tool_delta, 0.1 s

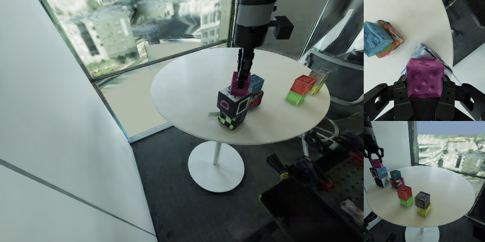R 162 260 414, 0 100 0, -26 0 -96, 46. Camera 460, -7 72 69, 100 10 0

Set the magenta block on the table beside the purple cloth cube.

R514482469500500506460
